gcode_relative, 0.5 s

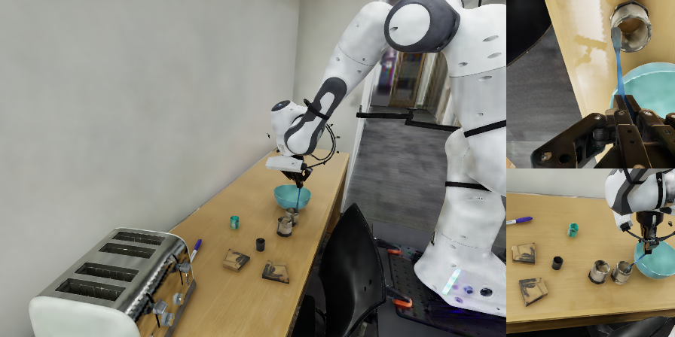R 471 -243 166, -18 -33 -93, 98 -17 -13, 7. Camera 240 706 607, 39 -85 -37, -90 -43 2

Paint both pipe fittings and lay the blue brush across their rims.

G91 G1 X13.5 Y-23.9 Z-1.3 A-0.9 B-1.3 C-1.6 S0.4
